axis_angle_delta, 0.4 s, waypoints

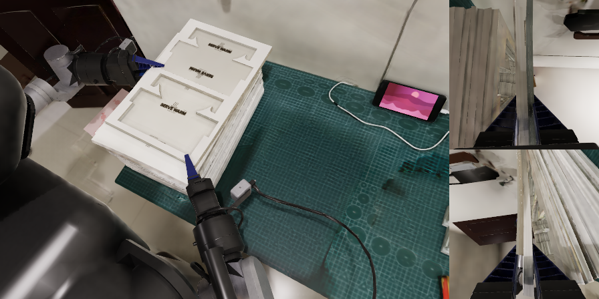R 255 -43 191, 70 72 -3, -10 5 -99, 25. L 462 175 188, 47 -88 -9, 8 -6 99, 25. Camera 105 -329 798, 31 33 -89, 47 -87 -16

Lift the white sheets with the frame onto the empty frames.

right position: 0.0 0.1 0.1; rotation: 0.90 -0.20 0.38 0.4; gripper: 0.0
left rotation: 0.92 0.40 -0.04 10.7; gripper: 4.5
